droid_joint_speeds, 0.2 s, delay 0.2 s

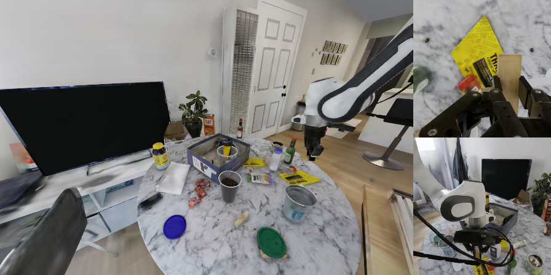R joints -2 1 -21 -150 -11 147 -46, 361 -177 157, -15 -8 -99, -51 86 1, 25. Camera 330 533 530, 65 -61 -44, -69 -72 -3

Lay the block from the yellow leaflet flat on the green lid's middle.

[0.15, -0.08, 0.19, -0.10, 0.04, -0.01, 0.31, 1.00]
